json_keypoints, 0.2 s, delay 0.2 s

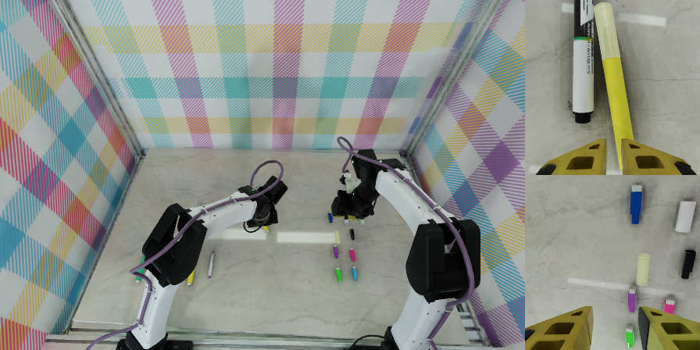R 367 -216 126, 8 26 -96, 1 -97 -26, 28. L 398 35 47, 38 0 -92, 11 -99 4, 9. Camera -80 4 868, 63 3 -77, 3 -100 -2
{"right": {"points": [357.8, -247.0, 241.1, 366.9, -192.4, 131.9, 367.2, -239.1, 119.3]}, "left": {"points": [352.2, 34.6, 157.7, 399.6, 20.5, 47.4, 396.4, 48.9, 46.2]}}

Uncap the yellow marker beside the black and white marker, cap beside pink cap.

{"right": {"points": [357.7, -247.0, 241.0, 366.9, -192.5, 131.7, 367.2, -239.1, 119.2]}, "left": {"points": [360.8, 27.5, 157.9, 407.8, 0.1, 47.3, 397.2, 56.0, 43.6]}}
